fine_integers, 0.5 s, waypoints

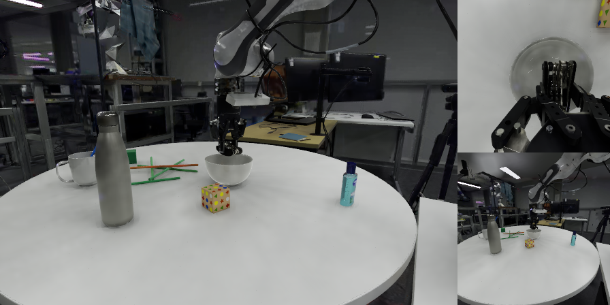R 669 -42 114, -1 0 -100, 29 96 0, 43. Camera 186 601 306, 58 -78 -25, -80 -60 1
66873,-4232,11420,-4530,-31013,-28,4285

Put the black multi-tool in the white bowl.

66849,-4357,4766,-4539,-31012,-19,322
